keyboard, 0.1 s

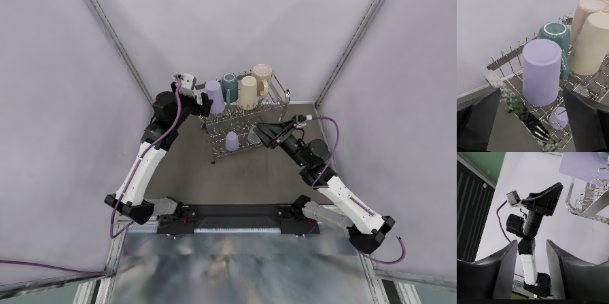R 90 498 373, -66 -28 70, -11 96 27, 41. L -125 507 532, 43 8 90, 90 3 -43, 87. Camera 965, -3 87 49, 100 3 0

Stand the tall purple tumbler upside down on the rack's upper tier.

L> a1 x1
